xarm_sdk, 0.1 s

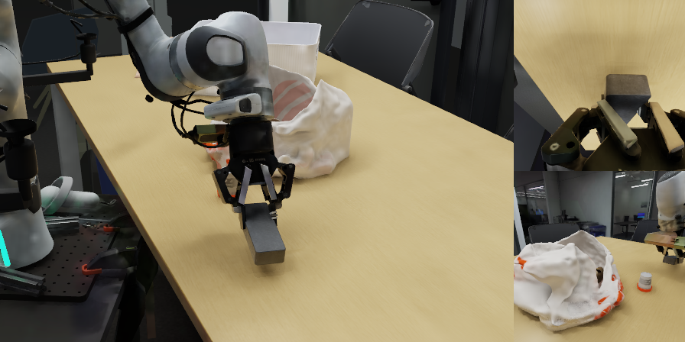R 451 -83 57, 10 -45 -89, 96 27 -2, 47. Camera 471 -1087 591, -2 92 -40, 100 2 0
arm.set_servo_cartesian([451.0, -82.5, 56.9, -178.5, 27.4, 106.4])
arm.set_gripper_position(455)

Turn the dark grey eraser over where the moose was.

arm.set_servo_cartesian([437.6, -70.4, 42.0, -179.8, 36.6, 108.7])
arm.set_gripper_position(72)
